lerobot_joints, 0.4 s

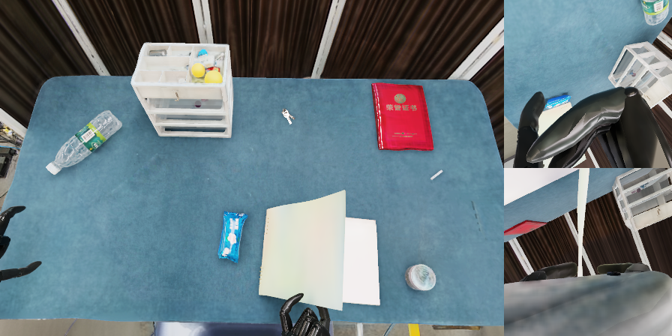R joints -3 -113 4 -56 -150 98 -101, 235 -125 199, 99 1 -16, 6 92 40, 23, tips -1 94 112, -15 116 139, -18 79 85, -37 77 79, -49 76 65. L joints -3 -66 -5 -94 85 87 6, 314 425 215, 52 -51 -69, 85 21 49, 102, tips 18 68 139, 24 157 142, 28 79 84, 40 79 69, 58 77 63. Camera 236 -16 862, 36 1 -93, 5 -100 0
{"right_j1.pos": -3.3, "right_j2.pos": -113.1, "right_j3.pos": 4.1, "right_j4.pos": -56.2, "right_j5.pos": -149.6, "right_j6.pos": 97.6, "right_j7.pos": -101.5, "right_grip.pos": 22, "right_thumb_x.pos": -0.6, "right_thumb_y.pos": 93.5, "right_thumb_z.pos": 112.1, "right_index_x.pos": -14.6, "right_index_y.pos": 116.1, "right_index_z.pos": 139.0, "right_middle_x.pos": -18.4, "right_middle_y.pos": 78.9, "right_middle_z.pos": 85.3, "right_ring_x.pos": -36.9, "right_ring_y.pos": 77.0, "right_ring_z.pos": 79.0, "right_little_x.pos": -48.7, "right_little_y.pos": 75.9, "right_little_z.pos": 65.1, "left_j1.pos": -2.8, "left_j2.pos": -65.9, "left_j3.pos": -4.8, "left_j4.pos": -94.3, "left_j5.pos": 85.3, "left_j6.pos": 86.8, "left_j7.pos": 6.3, "left_grip.pos": 100, "left_thumb_x.pos": 18.2, "left_thumb_y.pos": 68.0, "left_thumb_z.pos": 138.6, "left_index_x.pos": 23.9, "left_index_y.pos": 156.6, "left_index_z.pos": 141.6, "left_middle_x.pos": 27.6, "left_middle_y.pos": 79.2, "left_middle_z.pos": 83.6, "left_ring_x.pos": 39.7, "left_ring_y.pos": 79.4, "left_ring_z.pos": 68.6, "left_little_x.pos": 58.1, "left_little_y.pos": 77.1, "left_little_z.pos": 63.2}

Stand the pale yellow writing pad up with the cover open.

{"right_j1.pos": -2.3, "right_j2.pos": -114.0, "right_j3.pos": 4.5, "right_j4.pos": -56.6, "right_j5.pos": -150.3, "right_j6.pos": 96.4, "right_j7.pos": -103.1, "right_grip.pos": 20, "right_thumb_x.pos": -0.6, "right_thumb_y.pos": 93.5, "right_thumb_z.pos": 112.1, "right_index_x.pos": -14.6, "right_index_y.pos": 116.1, "right_index_z.pos": 139.0, "right_middle_x.pos": -18.4, "right_middle_y.pos": 78.9, "right_middle_z.pos": 85.3, "right_ring_x.pos": -36.9, "right_ring_y.pos": 77.0, "right_ring_z.pos": 79.0, "right_little_x.pos": -48.7, "right_little_y.pos": 75.9, "right_little_z.pos": 65.0, "left_j1.pos": -2.8, "left_j2.pos": -65.9, "left_j3.pos": -4.8, "left_j4.pos": -94.3, "left_j5.pos": 85.3, "left_j6.pos": 86.8, "left_j7.pos": 6.3, "left_grip.pos": 100, "left_thumb_x.pos": 18.2, "left_thumb_y.pos": 68.0, "left_thumb_z.pos": 138.6, "left_index_x.pos": 23.9, "left_index_y.pos": 156.6, "left_index_z.pos": 141.6, "left_middle_x.pos": 27.6, "left_middle_y.pos": 79.2, "left_middle_z.pos": 83.6, "left_ring_x.pos": 39.7, "left_ring_y.pos": 79.4, "left_ring_z.pos": 68.6, "left_little_x.pos": 58.1, "left_little_y.pos": 77.1, "left_little_z.pos": 63.2}
